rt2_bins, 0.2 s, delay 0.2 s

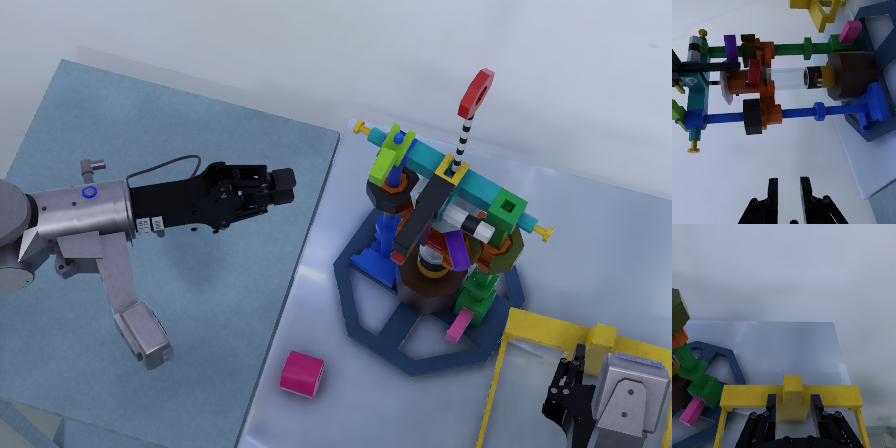R 432 -177 110, 89 2 -46, 2 -100 0, 32. L 503 144 143, 49 -86 -11, -6 9 -99, 21. Camera 104 -29 1031, 39 12 -91, 29 -96 0

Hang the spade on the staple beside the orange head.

0 137 128 122 128 128 128 137 128 128 128 128 128 128 181
